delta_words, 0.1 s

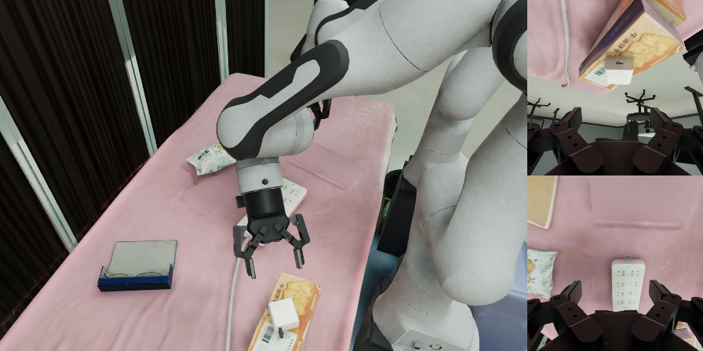R 106 636 878, -20 94 -28, 82 0 -57, 85. L 24 625 386, 18 64 -75, 97 3 25, 85. Camera 827, 0 69 72, 100 0 0

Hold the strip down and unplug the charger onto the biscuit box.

R tipaway 0 open 1 L right 5 away 1 tipright 1 close 1
